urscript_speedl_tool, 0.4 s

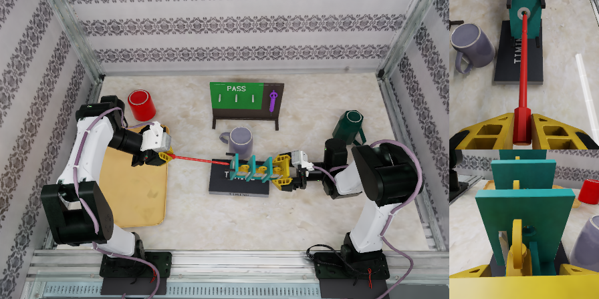R 125 870 438, -99 10 5, 4 -11 99, 52. L -179 757 438, 75 67 3, -5 10 -99, 12. Camera 963, -3 86 51, 100 3 0

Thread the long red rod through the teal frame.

speedl(in_tool([0.000, 0.000, 0.000, 0.00, 0.00, 0.00]), a=5) # right
rq_move(152) # right
speedl(in_tool([0.008, -0.001, 0.018, 0.00, 0.00, 0.00]), a=5) # left
rq_move(255) # left
